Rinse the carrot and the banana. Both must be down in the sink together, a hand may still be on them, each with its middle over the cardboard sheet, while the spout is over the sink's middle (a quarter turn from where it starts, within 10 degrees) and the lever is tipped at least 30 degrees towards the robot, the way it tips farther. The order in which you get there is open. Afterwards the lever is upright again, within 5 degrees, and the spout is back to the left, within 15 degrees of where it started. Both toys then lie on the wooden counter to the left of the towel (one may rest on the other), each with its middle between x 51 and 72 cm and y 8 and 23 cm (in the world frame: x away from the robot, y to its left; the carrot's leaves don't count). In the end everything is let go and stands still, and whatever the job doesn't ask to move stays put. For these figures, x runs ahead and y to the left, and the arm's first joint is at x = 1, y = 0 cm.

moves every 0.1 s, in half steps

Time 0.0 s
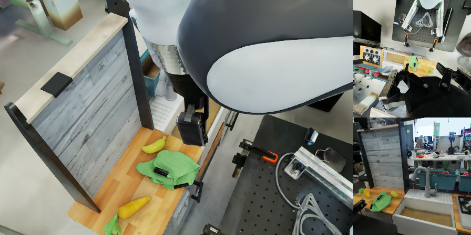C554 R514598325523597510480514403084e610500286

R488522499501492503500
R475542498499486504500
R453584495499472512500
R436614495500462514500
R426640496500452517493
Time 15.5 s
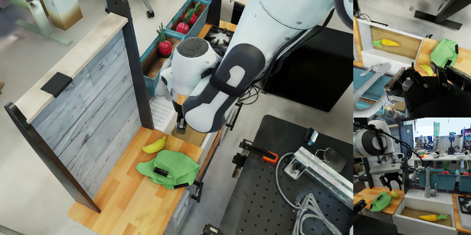C554 R504689382495600508491508401053e565536335

R445496467505422503500
R440500471503422502505
R435508478503422502505
R435514490503428499500
R433518498503434499500
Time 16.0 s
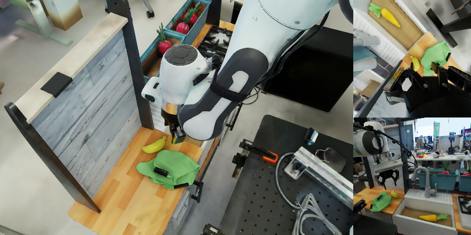C554 R495689374492600506539508408058e566538336

R438520506503446499500
R443520510502454501500
R453518512502466501500
R461514515502474504500
R472510517502484504500
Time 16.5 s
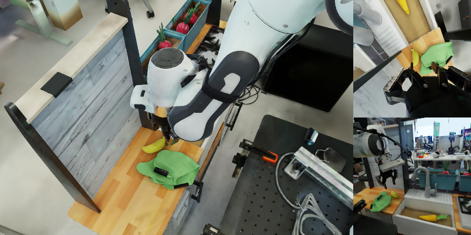C554 R489691372492600504560508421058e565542339

R479508517502492504500
R482506517
R483504515
R484504513
R484504513
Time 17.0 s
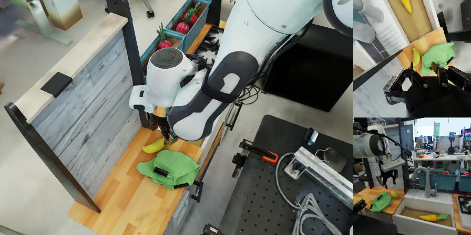C554 R488691373491600504563509422058e565543339

R487504513
R490504508
R495502504
hold
hold
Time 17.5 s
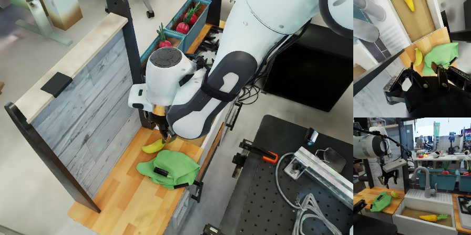C554 R486692375490599504563510423058e565545341

R499498497
hold
hold
hold
hold
R501508506503486499500
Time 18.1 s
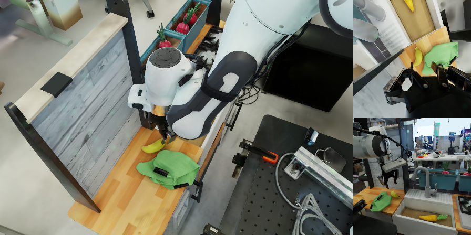C554 R486692375490599505562510423058e565545341

R499518512504474501500
R497534522507456500500
R494548530506444502500
R491556530506446502500
R489558527504452505500
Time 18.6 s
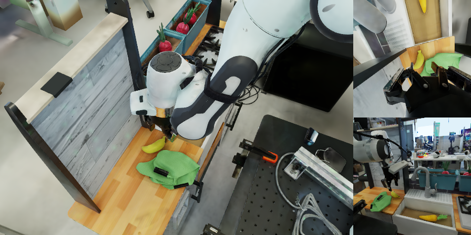C554 R487697378491599506580511441058e565549344

R486566517504466505500
R483570510501478506500
R481566507500488507500
R482560505500492507500
R483552508502492508500
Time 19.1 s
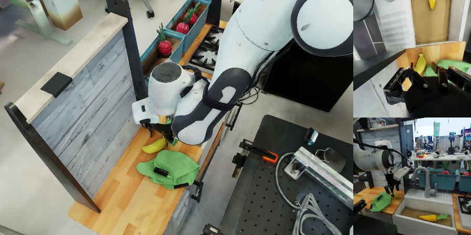C554 R486708379490599505585511449058e564558347

R486546510503494507500
R489532509503494507500
R489522509504494505500
R488512507504494505500
R488506507504494505500
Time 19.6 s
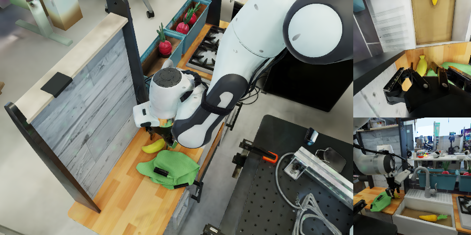C554 R486712379490599504585511448058e563563348

R489504505504494505460
R491504503504494505460
R493506503502494504460
R496506499503496502460
R497504501502498501463
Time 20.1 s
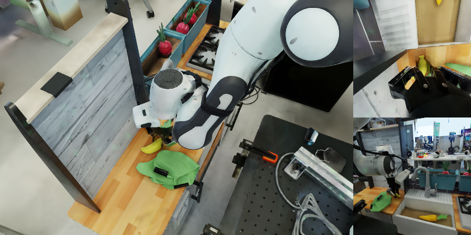C554 R485712380488599506586514451028e562563348

R500502500500500500470
R501502498500500500472
R503502499498502499473
R503502499498502499473
hold
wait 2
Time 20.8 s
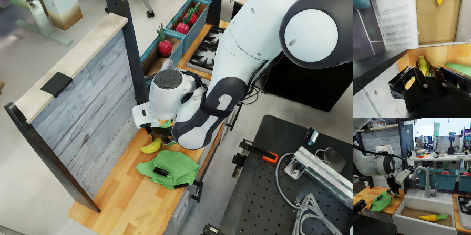C554 R485712380487599506586514451027e562563347

hold
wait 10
R501476498
R501450498
R508416496
R513384495
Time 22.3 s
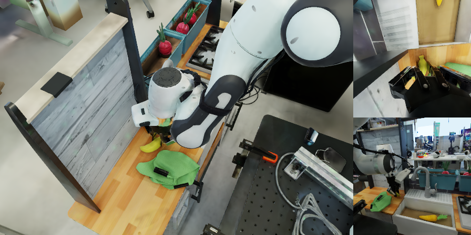C554 R484710381488599506586514451027e562561347

R531366490499510502490
R552362484499522502490
R558386482497544501490
R559412477494562501490
R553436478494572501490
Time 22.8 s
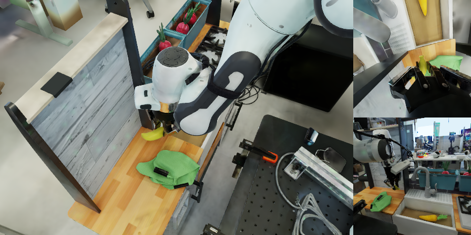C554 R489695381488599506574513434027e567547344

R550450483496578502490
R546460490499580502490
R539462493499580504490
R535462495499582504490
R534462499501582506490
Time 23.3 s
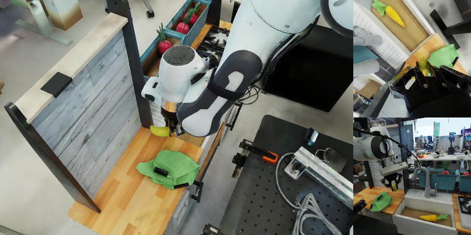C554 R496693380493600507534509406027e565542340

R534464504501582506490
R534464506501582506490
R530466509500582507490
R529466510500582507490
R525466512501582506490
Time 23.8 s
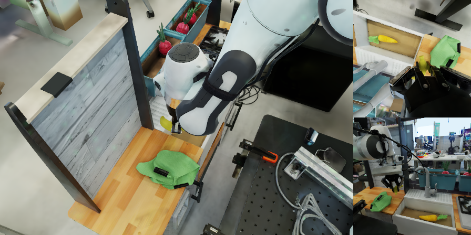C554 R501693383496600507484507401027e563541336

R524468511501582506490
R521468512501582506490
R521470512499582504490
R522470515499582504490
R523470516498584503490
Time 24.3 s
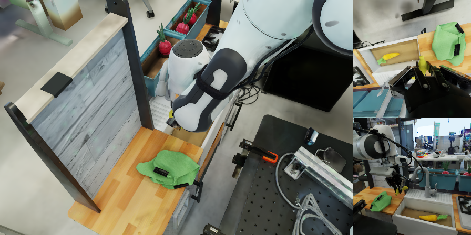C554 R504693386497600508443505418027e561540333

R522472517497584501490
R520472521497584501490
R514474522497582501490
R513478523496582502490
R510484524496582502490
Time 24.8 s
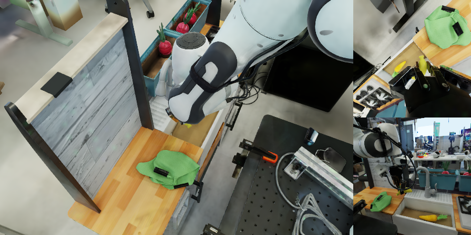C554 R508692390500600505408502461027e559541331

R510490524496584502490
R510496524497584501490
R509504523497584501490
R507508522497582501490
R504512522497582501490
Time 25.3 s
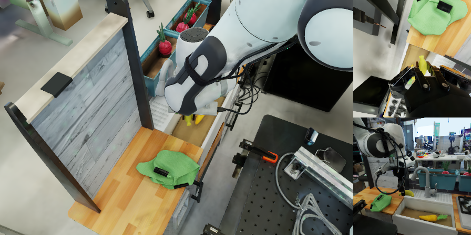C554 R510694393500600501401500510027e557543331

R505530525497566501490
R507548529500552500490
R505578528500532500490
R505602525501520498490
R499616523502514501490
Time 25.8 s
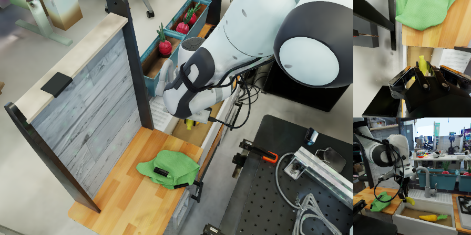C554 R513706395502600499405502533027e554553334

R492622523503510502490
R485610522504508505490
R483596522504508505490
R480574523506508506490
R480556523504508508490
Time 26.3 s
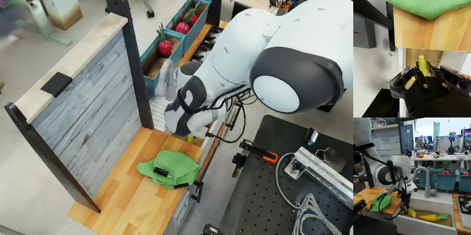C554 R514726395504600499406504533027e551570337

R480544523504508508490
R481536521503510507490
R484528520503510507490
R485520519503508507490
R486510517503508507490
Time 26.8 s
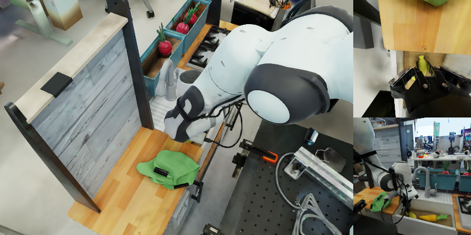C554 R513734396503600499406503533027e551578338

R486500517503508507490
R488500514503508507527
R489500512504508505527
R491498513504508505527
R492498512502506504520
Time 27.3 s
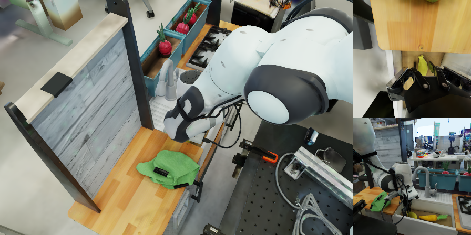C554 R512734397502600500406501535046e551579339

R494494508501504503511
R497494505
R499494502
R501494498
R502496497
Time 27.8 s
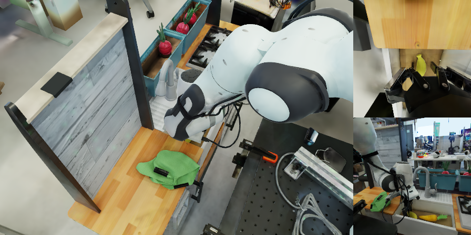C554 R511734399500600500407500537053e552579340

R502496497
R504496498
R504496498
R504496498
R504496498
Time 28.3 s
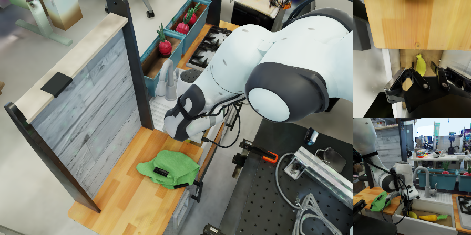C554 R511734398500600500407500536053e552579340

R504496498
R504496498
R504496498
R504496498
R504496498
R501496498
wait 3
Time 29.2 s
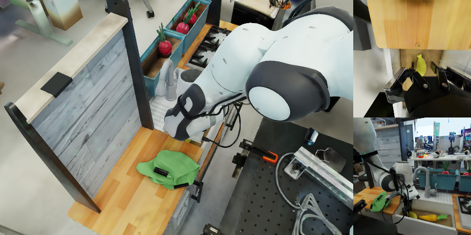C554 R511734398500600500407500536053e552578340

hold
R501474498
R500448500
R500416500
R501392498
R507364497
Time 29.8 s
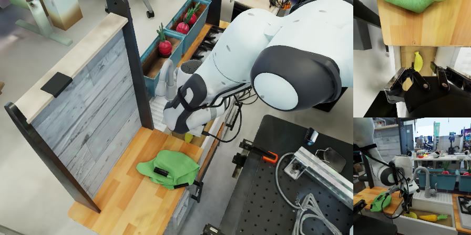C554 R510726399499600501407499537053e552571340

R514342493
R519324489
R522314486
R521310483
R521310483
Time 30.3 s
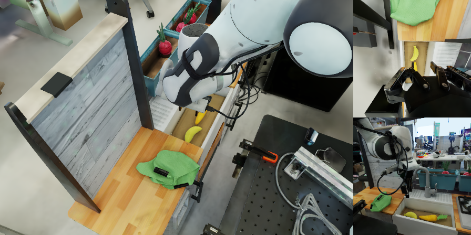C554 R511692401499600502407499536053e557545333

R512314489
R502318497
R473342515493504510508
R449366533490508522508
R429412548486512539519
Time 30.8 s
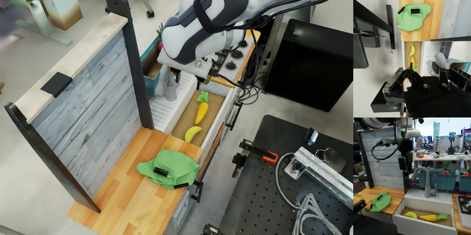C554 R508661404494600500408494539063e567528326

R411448560481512550512
R407482565481510550517
R408502568483508546509
R415514558487504537510
R423522547490502529500
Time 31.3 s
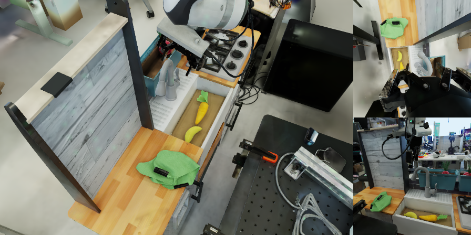C554 R497655413468595494416475548083e572529334

R439520533492500519500
R451516522495498514500
R462510517495496511500
R468508515496496509500
R474506514496496509500
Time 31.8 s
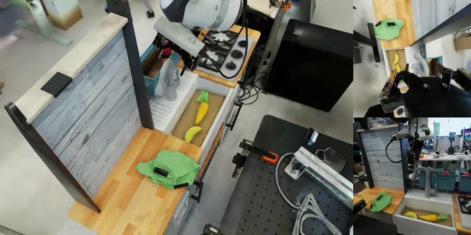C554 R493657415465593492417473549084e571533337

R474506514497498508500
R478506514498498506500
R482504512
R487500508
R492498504
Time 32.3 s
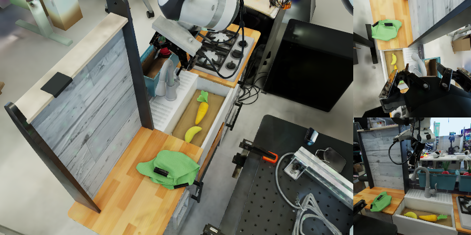C554 R490658416462592491417471548084e570536338

R499496502
R501496498
R504498498
R505498496
R505498496
R505498496
R505498496
R505498496
R505498496
R505498496
R503498495
R503498495
R502496497
R502496497
R501496498
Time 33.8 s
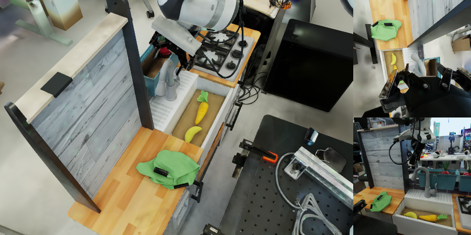C554 R490658416462592491417471548084e570536339

R501496498
hold
hold
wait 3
R495526504
R489550505
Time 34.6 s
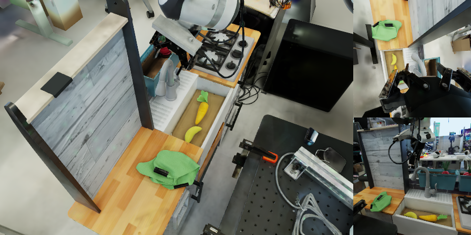C554 R490658416462592490417471548084e570536339

R484574509
R479592513
R479594520
R482588524
R498566518504500505500
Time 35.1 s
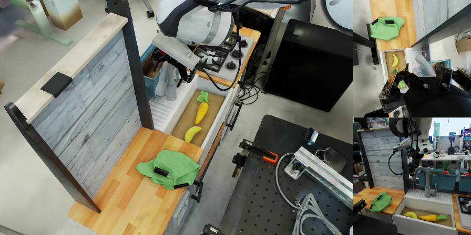C554 R491671413464593489417473548084e568541341

R515546510504500505500
R530526501504502505500
R546514493
R561510488
R571504488
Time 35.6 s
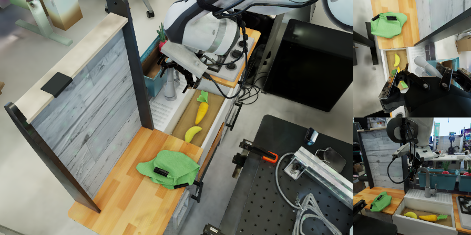C554 R497675412462592490417471548084e570541343

R574500494
R574498502
R565496510
R558496515
R545496519
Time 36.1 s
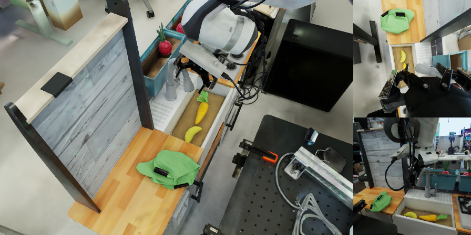C554 R509675413462592490417472549084e575537343

R534498521
R525498520
R520498521
R518498520
R518498520
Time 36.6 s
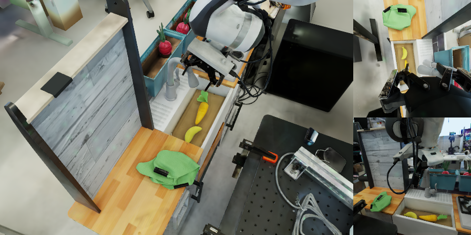C554 R514675416462592491418471549084e577537344

R513498516
R508498513
R500478500
R493460488
R490450483
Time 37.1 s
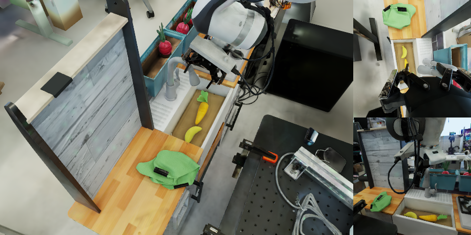C554 R515673417462592491418470548084e578536344

R490450476
R493464478
R497480483
R499494487
R501500491
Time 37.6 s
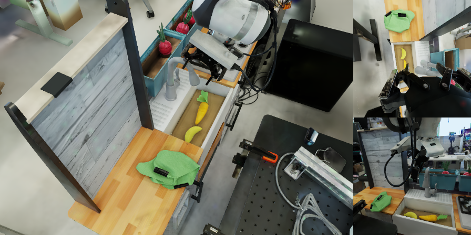C554 R514667415461592491417469547084e579531341

R500502493
R498502496
R498500496
hold
hold
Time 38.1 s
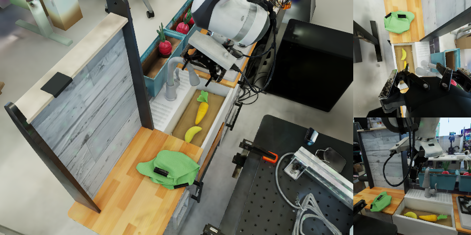C554 R513668414461592491418470549084e579531341

R503500502
R505500503
R505500503
hold
hold
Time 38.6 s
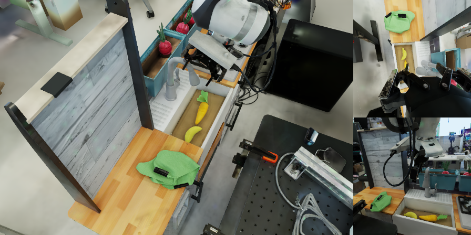C554 R514668414461592491418470549084e579531341

hold
hold
R499472502
R499444502
R506420523
R511408544
